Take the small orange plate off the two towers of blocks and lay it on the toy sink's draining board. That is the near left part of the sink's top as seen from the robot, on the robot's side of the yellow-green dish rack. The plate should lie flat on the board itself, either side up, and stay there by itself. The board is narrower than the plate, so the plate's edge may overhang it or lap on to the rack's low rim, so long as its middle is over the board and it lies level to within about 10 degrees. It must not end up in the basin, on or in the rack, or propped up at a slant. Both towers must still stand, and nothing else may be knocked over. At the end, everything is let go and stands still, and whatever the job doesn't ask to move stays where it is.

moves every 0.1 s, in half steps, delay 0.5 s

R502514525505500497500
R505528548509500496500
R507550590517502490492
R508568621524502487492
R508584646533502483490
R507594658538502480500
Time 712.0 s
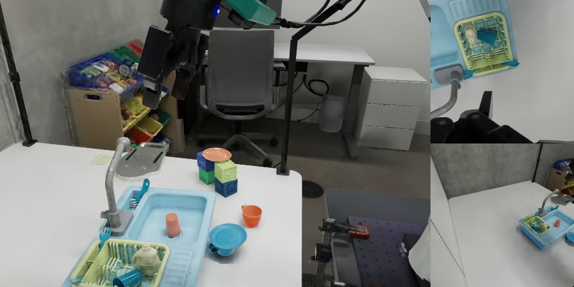C526 R482540369470595492469483407088e618455367

R507600660542502477493
R505602658545504476500
R502604655547506474493
R499602652547506474500
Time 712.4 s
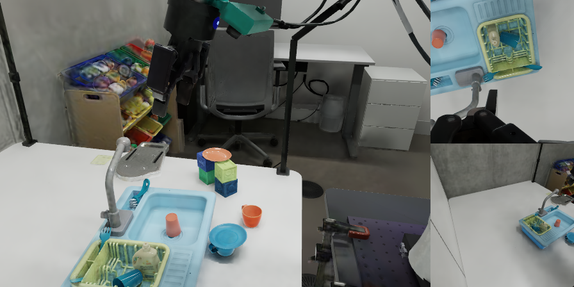C526 R484548384476597503467494406079e614455368

R494602653549506475493
R492602652550506473500
R492604654550508473493
R493606657552508471500
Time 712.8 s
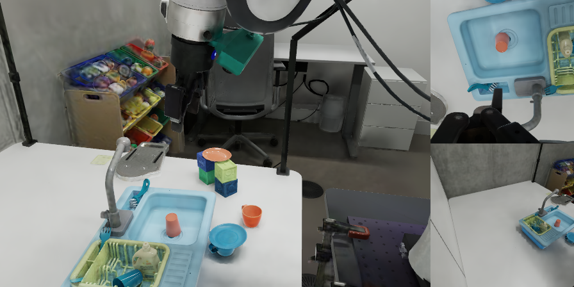C526 R487564408489596525467521408072e602455371

R493606659552508471493
R493608659552508473500
R491610656549508475493
R490610654549506475500
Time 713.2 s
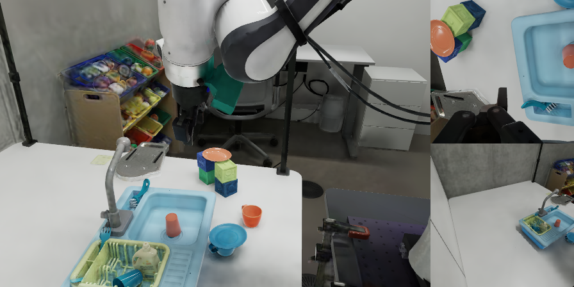C526 R489579430502587549471547417064e586460378

R488604643544506478493
R489598633542504481500
R488582612534504486500
R487568596529502489500
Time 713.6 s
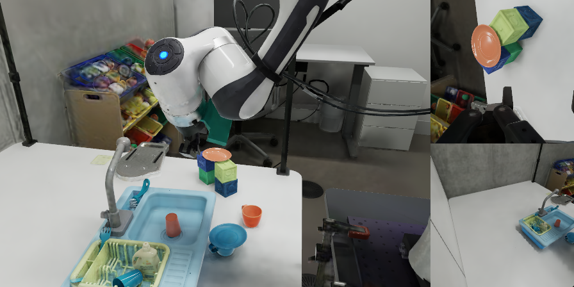C526 R491596453515572568477569432057e568470387

R485546572522500493500
R485530554517500496500
R486510534513500499500
R487496521511500498500
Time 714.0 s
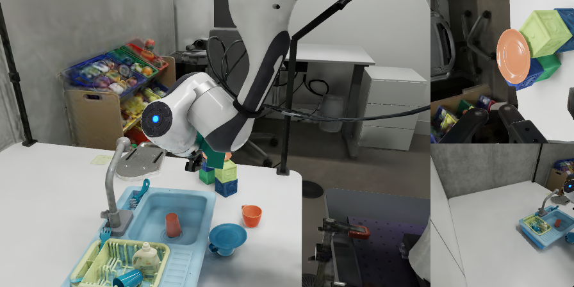C526 R493612472524557579484583446050e553485393

R491490512510500500500
R494488509508500500500
R496488507508500500500
R498490508508500500500
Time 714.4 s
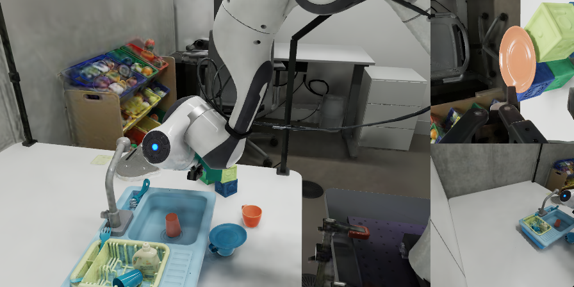C526 R493620480526551582486586451050e546495395

R499492506506500499500
R499498504
hold
hold
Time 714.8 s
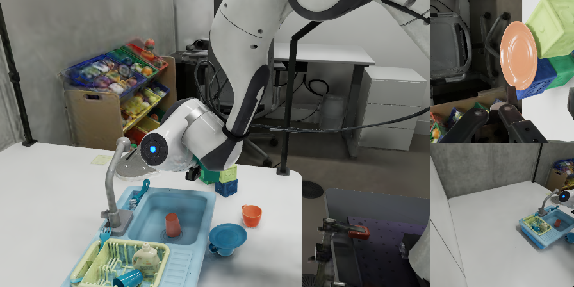C526 R492620481526550583486587452050e545496396

hold
hold
hold
hold
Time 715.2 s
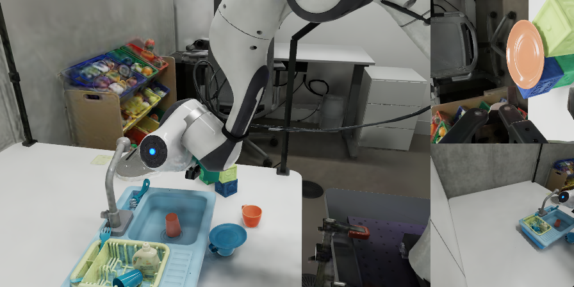C526 R491619482526547584486588455050e545497395

R504512517500504500500
R510526537500508500500
R517542559498514500500
R524556573498520500500
R522552563496520501500
R520550554494520501500
R516544545494518499500
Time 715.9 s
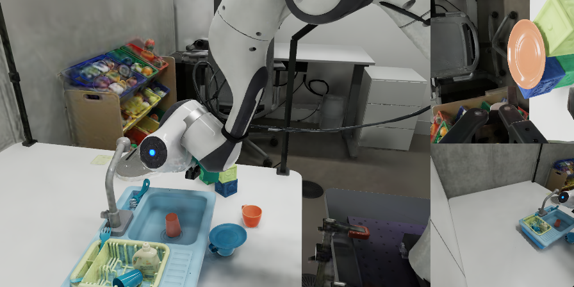C526 R491619484527546584486589456050e544499396

R512534534494514499500
R510528525492510498500
R509520514492506498500
R507514506492504498500
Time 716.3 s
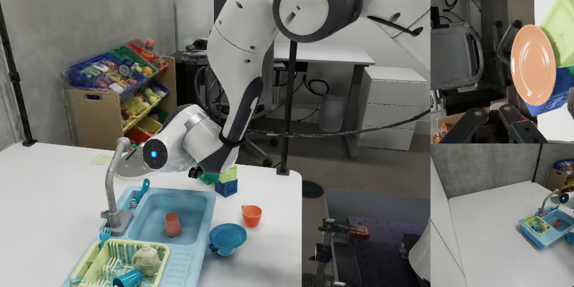C526 R495625494533545583482589458050e542505400

R504510501490504498500
R505508497490504498500
R505508497490504498500
R505510497490504498500
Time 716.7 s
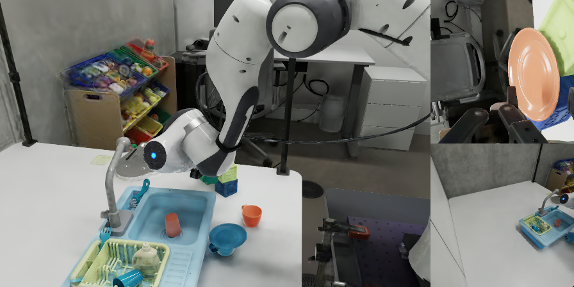C526 R496629499536545582480589460050e542510403

R505508497492504498460
R502508499494502499460
R500506498496500499460
R499506498498500501463
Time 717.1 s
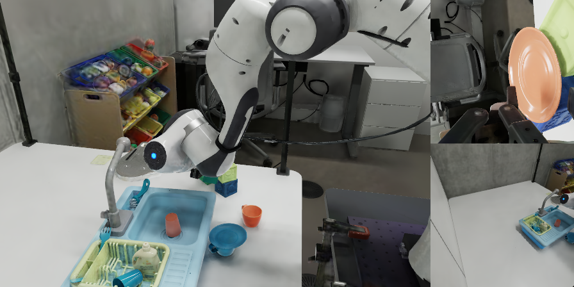C526 R496629499536545582480589460050e541511403

R499504498498500501472
R499504498500500502482
R498502500500500502492
hold
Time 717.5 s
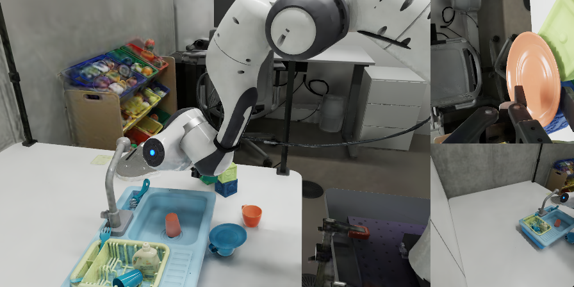C526 R497629499538547580481588458028e542511404

hold
hold
hold
hold
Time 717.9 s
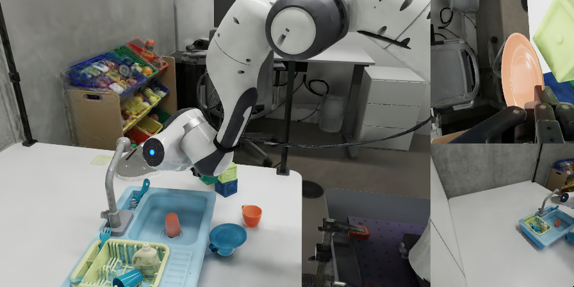C526 R497630499538547579480588457002e542511404

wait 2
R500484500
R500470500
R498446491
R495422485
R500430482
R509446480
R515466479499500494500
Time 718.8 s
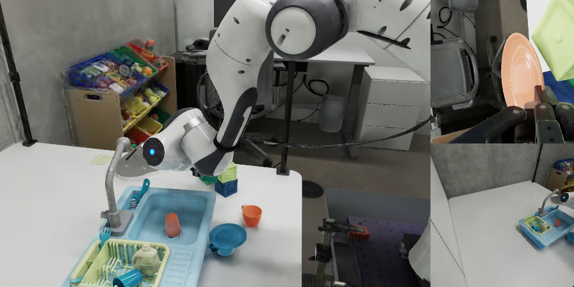C526 R497630499538548579480588457002e542511404

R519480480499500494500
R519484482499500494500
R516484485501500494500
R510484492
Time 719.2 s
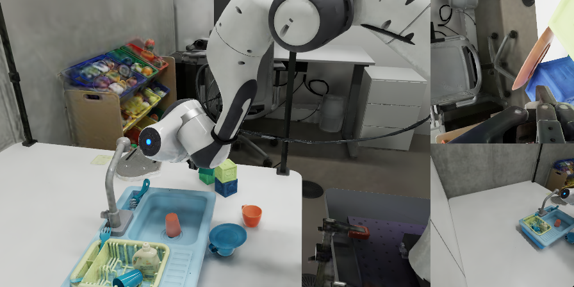C526 R494622499536548580477587457000e543507403

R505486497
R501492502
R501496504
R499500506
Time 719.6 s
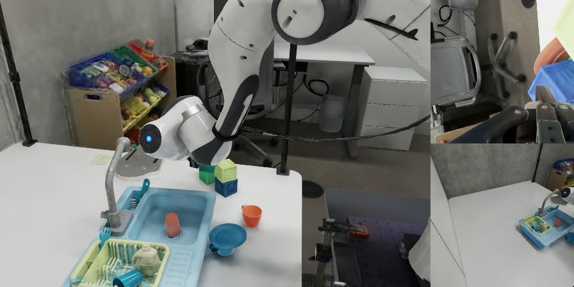C526 R496622497537548579479588456000e544505403

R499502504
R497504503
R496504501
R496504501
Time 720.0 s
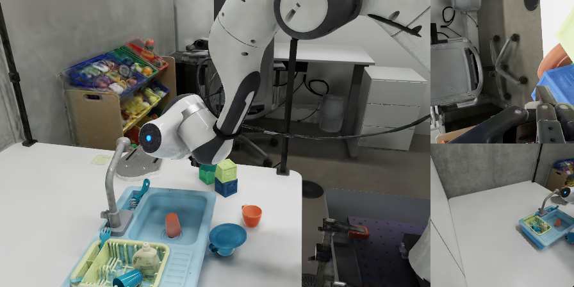C526 R496620496538548579480588457000e544503402

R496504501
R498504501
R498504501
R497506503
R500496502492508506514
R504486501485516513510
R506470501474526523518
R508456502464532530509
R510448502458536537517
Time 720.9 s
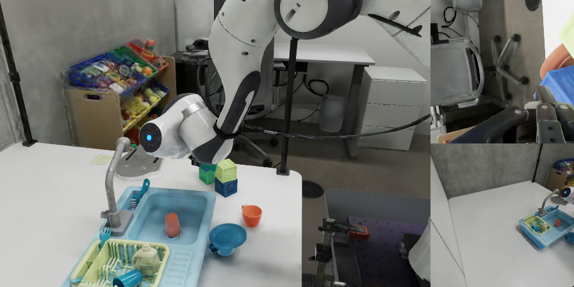C526 R496619497538547580480588457000e544503402

R510446500456538539508
R513448499455538541507
R512456495455538541500
R508464494461534536500
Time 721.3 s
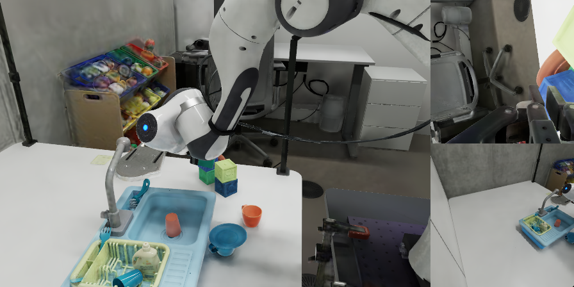C526 R498618496543556570469583453021e547500404

R505470495465530533500
R501478494476522525500
R501482494481518520500
R499488496489510512500
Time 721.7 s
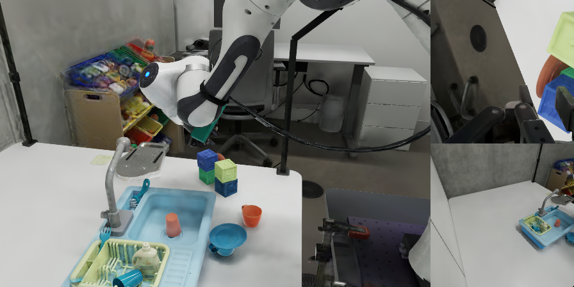C526 R501611496543578545444563446029e554493409

R497490497492506508500
R496492499497502505500
R498492500
R500490502
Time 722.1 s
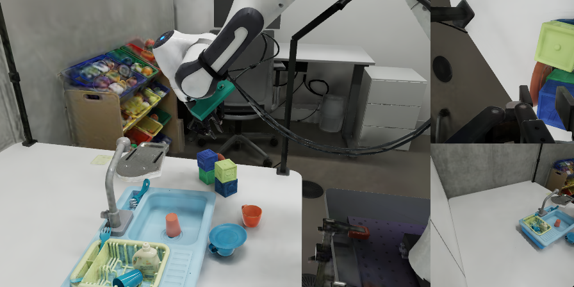C526 R502607495537589527429546447029e560490414

R500490502
R501490504
R501492502
R501496502
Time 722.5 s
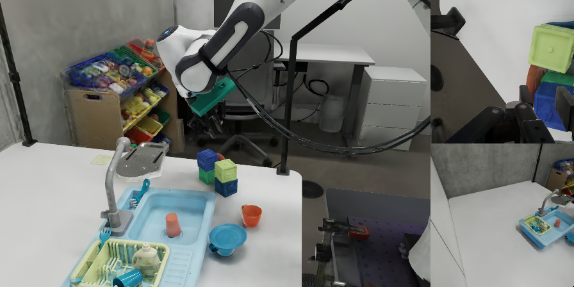C526 R502607494536590524426543448029e562489414

hold
hold
hold
hold
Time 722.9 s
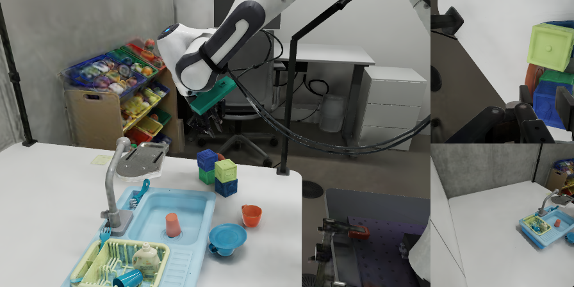C526 R502606495534591524426542448029e562489415

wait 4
R500500500e498500500
R501504494498498500500e499500498
R501510488492498500500e497500497
R499518477487496503500e495500495
R497524468480496506500e494500492
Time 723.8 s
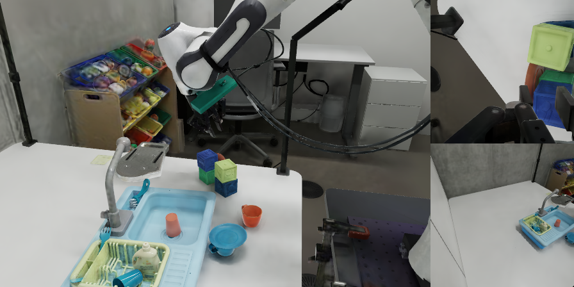C526 R502606494534591523426541447029e563489415

R497530462477496509500e492500490
R496532458475496510500e489498487
R494534455472496514500e489498485
R493534453472494516500e488498483
R490532454473494520500e488496481
R487530458474494523500e486496480
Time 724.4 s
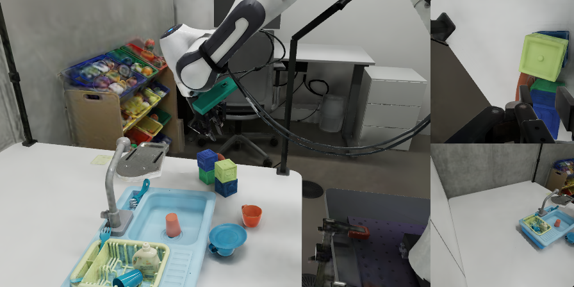C526 R502609491532593516426536442029e563489415

R487526462475494527500e487494478
R485520468477496529500e487494476
R485516476482496533500e487492476
R485510486486498534500e490492475
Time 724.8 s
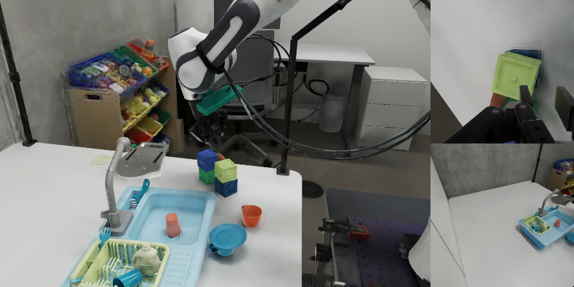C526 R501615484525597502426521436029e561489413

R485504494492498535500e490490475
R486498505496500536500e490490473
R490492514501502537500e490488471
R494488523506502536500e490488471
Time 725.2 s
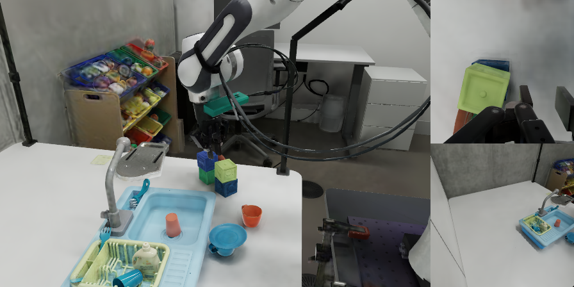C526 R499619478511599489426501433029e560489411

R499484531510504535500e492486471
R503478538514506534500e492486471
R508474543517506531500e494486472
R514472546522506528500e494486472
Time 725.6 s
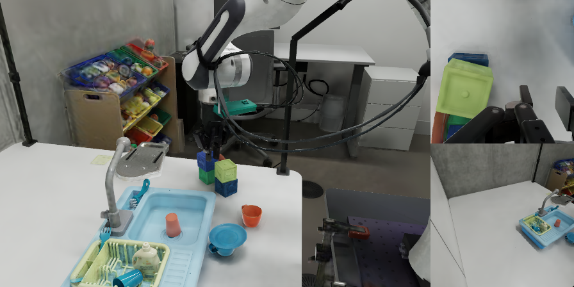C526 R498621479492598484427484433029e558488409

R517470549525508526500e494486472
R521468548525508523500e496486472
R526466547526508521500e496486474
R526464545525508516500e498488475
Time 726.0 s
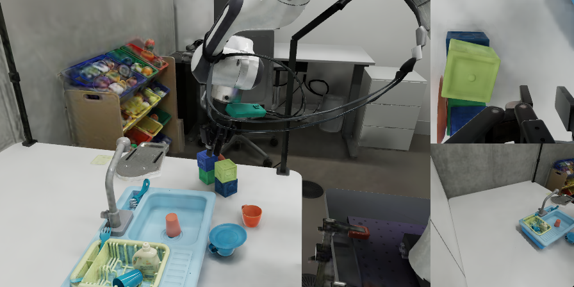C526 R499620485475596490429474434029e557487406

R525464541523508514500e497488477
R522466536522508511500e499488477
R519468531520508509500e499488479
R515470524519506509500e500490482
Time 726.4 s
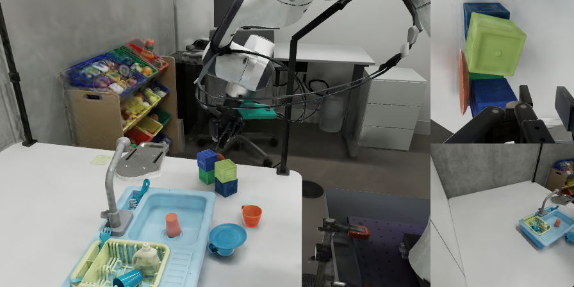C526 R503617493463593502429473435029e556486403

R508474518515504506500e500490484
R502476511511502505500e501492486
R494480507509500504500e501492488
R489480504507500504500
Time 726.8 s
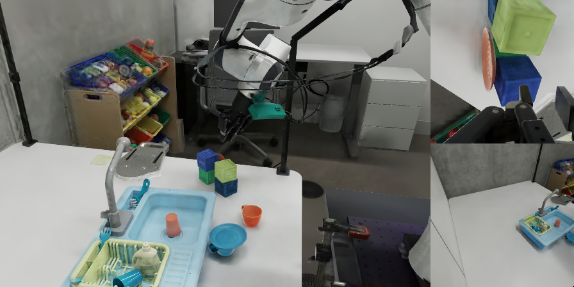C526 R509614500458590513427476436029e556485401

R487482503505500503500
R487482501
R487482503
R487484501
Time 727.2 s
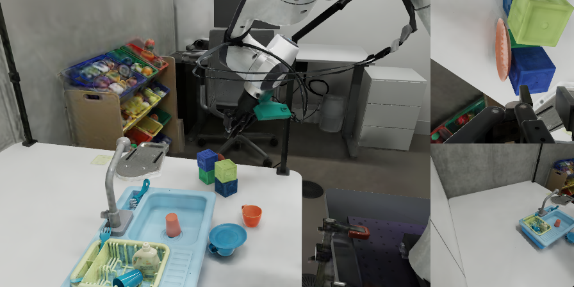C526 R511613502457588518426477436029e556485400

R492488500
R496494499
hold
hold
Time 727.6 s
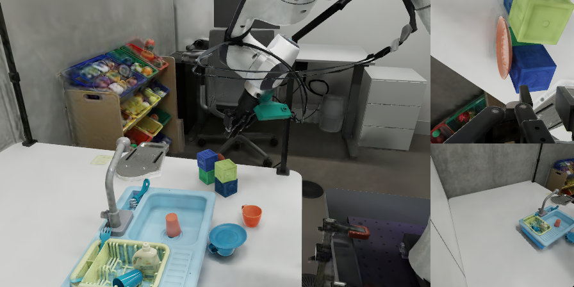C526 R511612502457588519426478436029e556485400

hold
hold
hold
hold
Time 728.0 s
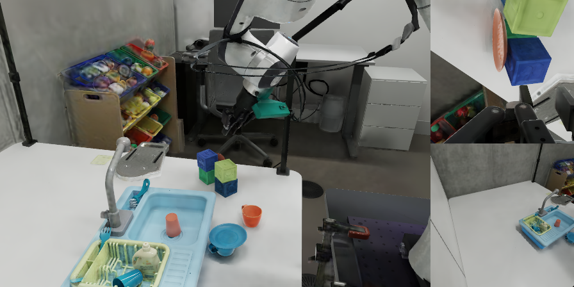C526 R510610502456587520427478436029e556484399

R504516507496496499500
R509530513492494498500
R513554522488490497500
R515578530482486496500
R508596537483484494500
R499608537483484494500
R486612532487486493500
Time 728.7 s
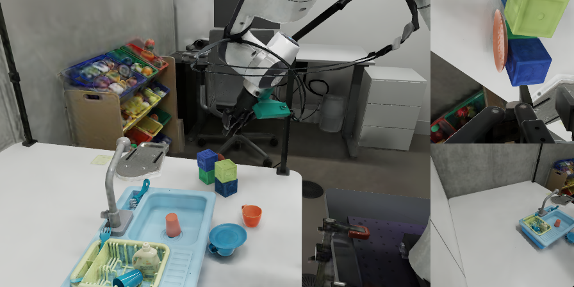C526 R510610502456587520427478435029e556485400

R477606525489488493500
R477590519491492494500
R476576515493494496500
R476564513492496498500
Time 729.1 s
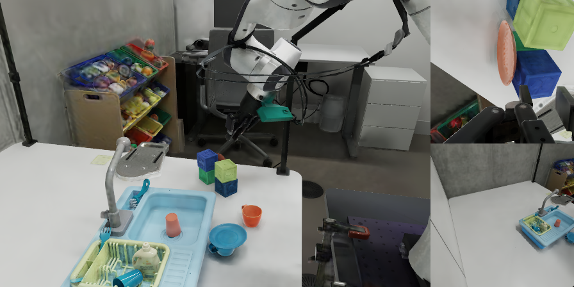C526 R513619505455588512430474434029e554490405

R479554511492498498500
R483544510492500500500
R486540509492500500500
R486540507492502500500
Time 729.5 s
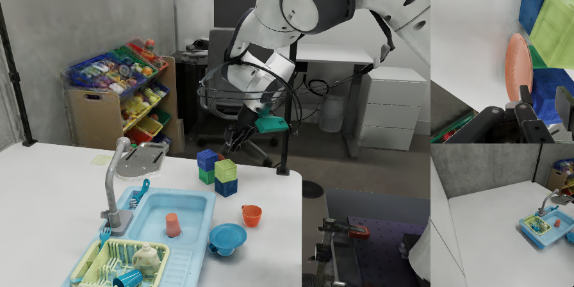C526 R511630507457590509432474431029e551499410

R486540507492502500500
R486540505492502500500
R486540505491502502500
R486542505491504502500
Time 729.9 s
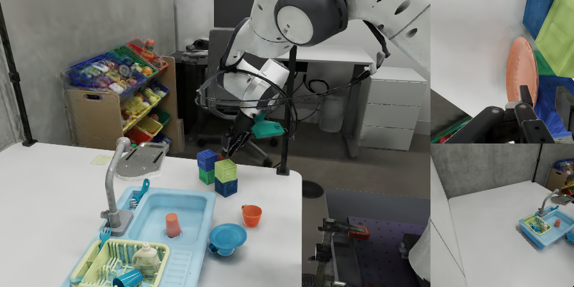C526 R509634508457590508433475430029e549503411

R489536504493504502500
R491532504493504502500
R493528504494504501500
R495526505494502501500
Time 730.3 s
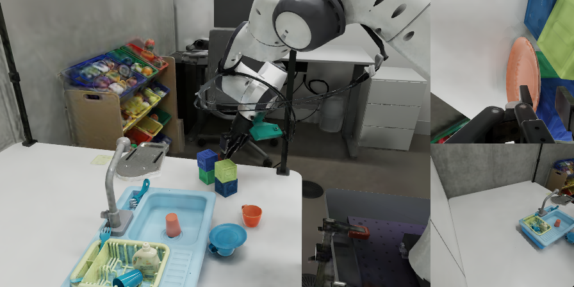C526 R508636508458590508434475429029e549505412

R495524505494504501500
R495524505494504501500
R497524503494502501500
R498518501
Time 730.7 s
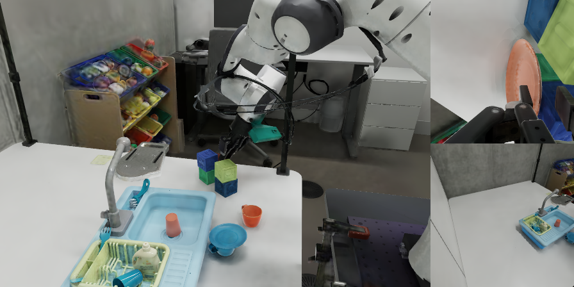C526 R507638508457590507434474430029e549507412

R498510500
hold
R499496498
R499494498
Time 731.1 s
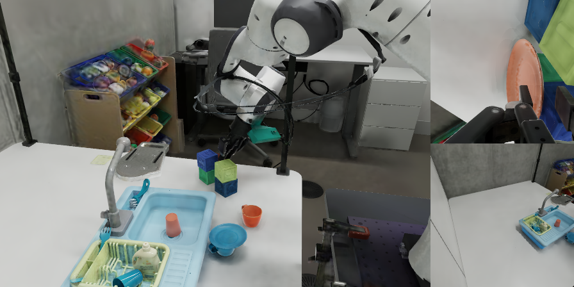C526 R506639509457590507433473431029e549508413

R501496496
R503496495
R505496495
R505496495
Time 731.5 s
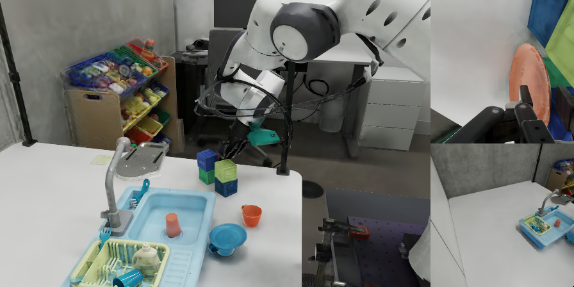C526 R506641509457590506433472432029e548510414

R503496497
R503496497
R503496497
R503494497500500500490
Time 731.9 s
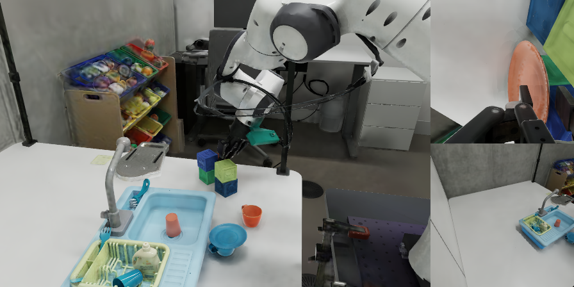C526 R506641509457590505433472431029e548510414

R503494497500500500490
R503494497500500500483
R503494497500500500490
R503496497500500500492
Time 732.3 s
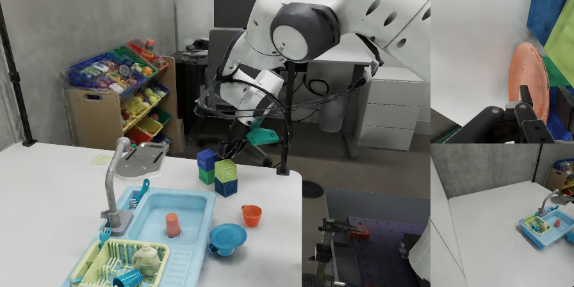C526 R506641509457590505433472431029e549510414

R503498497
hold
hold
hold
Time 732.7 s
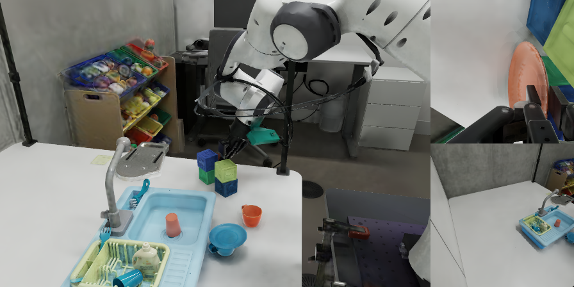C526 R506641509457590505433472431009e549509414

hold
hold
hold
R500500502500500500491
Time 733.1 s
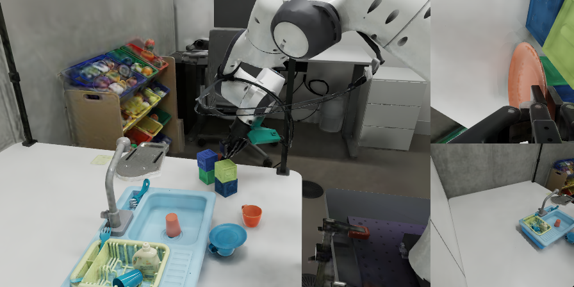C526 R507640509457590505433472432009e549509414

R501500502500500500491
R501500502500500500494
hold
hold
hold
